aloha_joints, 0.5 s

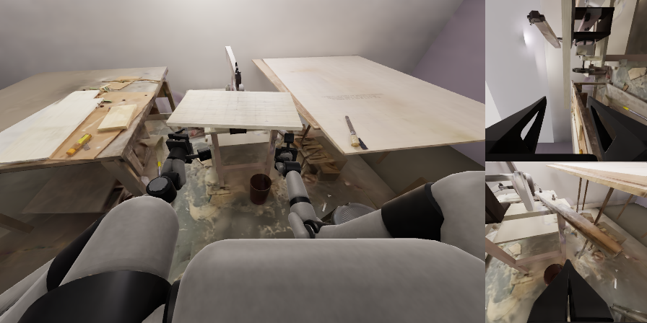R joints 2 -15 4 -83 -13 18 5, 682 -163 -176, 91 -13 -39, -14 -99 0, 0. L joints 20 60 2 -137 -45 24 2, 548 270 9, 100 -4 0, 0 0 -100, 69. Torso joints 484. Base. Camera 65 60 377, 69 -1 -72, -1 -100 0
[0.358, 1.039, 0.034, -2.391, -0.794, 0.415, 0.027, 0.77, 0.030, -0.258, 0.076, -1.451, -0.230, 0.309, 0.086, 0.00, 0.484, 0.000, 0.000, 0.000]

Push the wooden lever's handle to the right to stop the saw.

[0.358, 1.039, 0.034, -2.391, -0.794, 0.415, 0.027, 0.77, 0.030, -0.258, 0.076, -1.451, -0.229, 0.309, 0.086, 0.00, 0.484, 0.018, -0.011, -0.004]
